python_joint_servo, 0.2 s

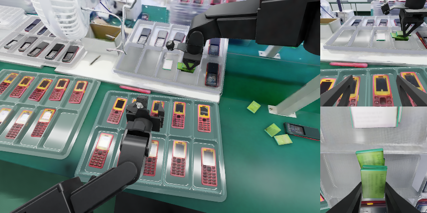R joints -81 15 113 -54 -74 28 58, 679 -108 92, 12 -6 -99, 96 -25 13, 34. L joints 2 -19 -56 112 4 49 -25, 474 60 109, 95 -16 -26, -17 -99 0, 70. Torso joints 51. Base. Camera 217 26 529, 50 0 -86, 0 -100 0
right.servo_j([-1.421, 0.253, 1.972, -0.939, -1.284, 0.491, 1.004])
right.gripper.move(0.034)
left.servo_j([0.033, -0.334, -0.983, 1.955, 0.073, 0.854, -0.442])
left.gripper.move(0.070)
torso.move(0.051)
base.move(0.000, 0.000, 0.000)

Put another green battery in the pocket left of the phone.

right.servo_j([-1.409, 0.255, 1.968, -0.932, -1.283, 0.483, 0.994])
right.gripper.move(0.000)
base.move(0.000, 0.000, -0.002)
